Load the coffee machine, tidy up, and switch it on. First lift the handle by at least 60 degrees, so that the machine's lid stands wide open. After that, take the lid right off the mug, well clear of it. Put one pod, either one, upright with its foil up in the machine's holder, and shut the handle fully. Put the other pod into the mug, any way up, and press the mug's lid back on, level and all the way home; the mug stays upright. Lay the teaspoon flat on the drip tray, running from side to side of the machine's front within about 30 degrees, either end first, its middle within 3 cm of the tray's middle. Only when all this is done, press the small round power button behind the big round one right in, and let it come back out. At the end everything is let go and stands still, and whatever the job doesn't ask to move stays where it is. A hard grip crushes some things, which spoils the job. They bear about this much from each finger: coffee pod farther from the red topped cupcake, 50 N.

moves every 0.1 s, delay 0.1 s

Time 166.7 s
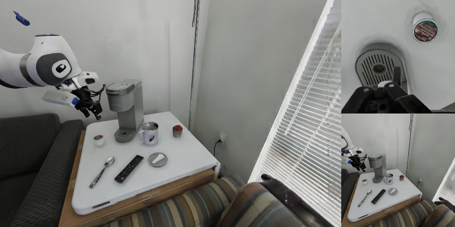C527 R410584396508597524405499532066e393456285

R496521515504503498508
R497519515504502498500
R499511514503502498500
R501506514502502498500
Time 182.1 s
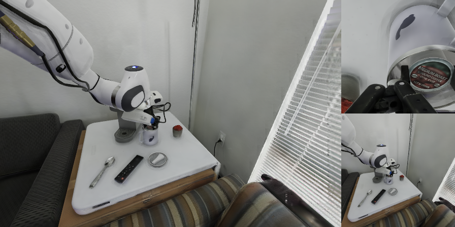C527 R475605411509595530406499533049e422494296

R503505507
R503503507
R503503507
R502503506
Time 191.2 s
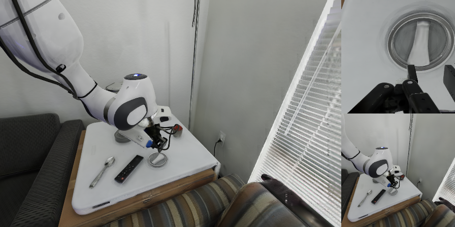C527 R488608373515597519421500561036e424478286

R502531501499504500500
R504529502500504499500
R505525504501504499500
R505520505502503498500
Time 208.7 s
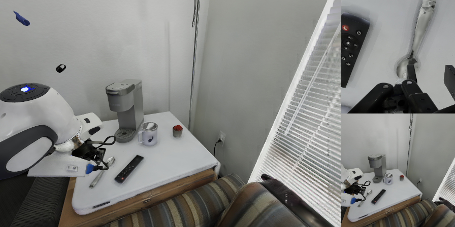C527 R430604347498592538400498499037e421456265

R493502485499498498500
R493503486499498498500
R493504487
R494504487
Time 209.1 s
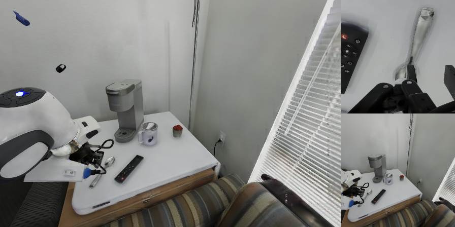C527 R430606345498593538400499499037e420456266

R495501489
R496499490
R497497491
R497496491
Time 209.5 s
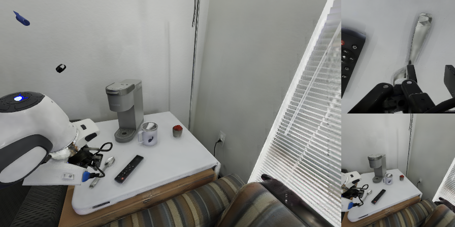C527 R429607344498593538400499498037e421457267

R497495491
R497495491
R498495492
R499495493
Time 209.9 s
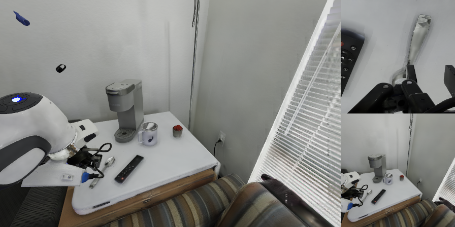C527 R428608343498593538400499497037e421457267

R501494495
R501495497
R501496499
hold
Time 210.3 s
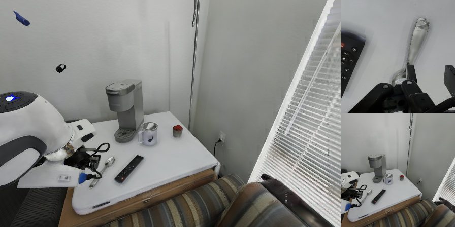C527 R428606342499593538400500497037e419456267

hold
R500502500
R500503500
R500503500
R499502500
R499502500
R499502500
R499502500
R499502500
R499502501
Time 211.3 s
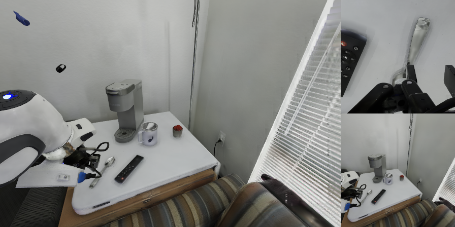C527 R428606342499593537400501497037e419455267

R500502501
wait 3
R501500502
R501500502
R501500502
R501512501
R501524500
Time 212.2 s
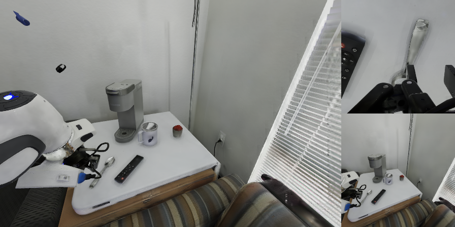C527 R428606341499593537400500497037e419456267

R501524500
R500527502
R501525503
R501523503503499499500
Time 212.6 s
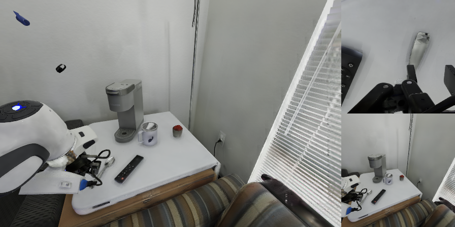C527 R428613340498594535400499498037e421460271

R502521503503499499500
R502515503503499499500
R502512503503499499500
R502510504503499498500
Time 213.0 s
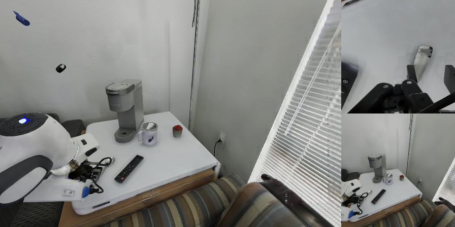C527 R428619340497594535400498498037e424465275

R502508504503499498500
R501508503502499498500
R501508503
R502507503
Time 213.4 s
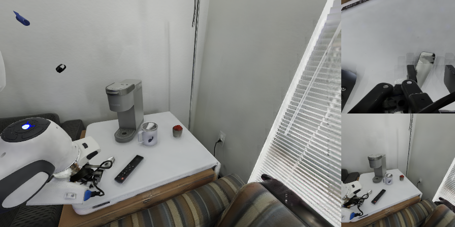C527 R428622340497594535400498497037e425468276

R502505503503500498500
R502502503503500498500
R502500503503499499500
R502499502
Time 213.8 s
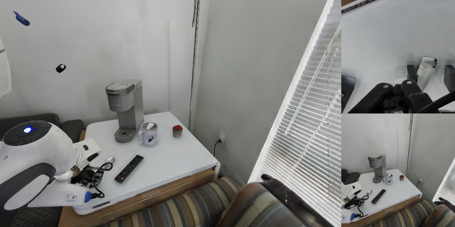C527 R428624340498593535400499497037e425469278

R502498502
R501498502
R501499501
hold
